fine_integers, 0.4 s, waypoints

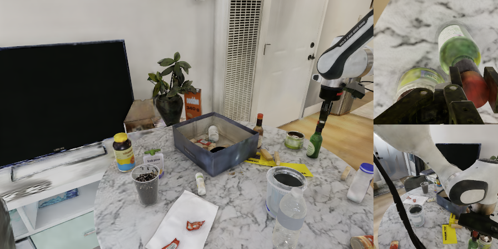R 465 -361 167, 0 -1 -100, -17 99 -1, 25. Camera 267 612 584, 65 -61 -44, -69 -72 -2
46517,-36060,16678,2621,-31293,99,2486

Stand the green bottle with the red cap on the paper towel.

46521,-36024,20618,2611,-31279,39,36
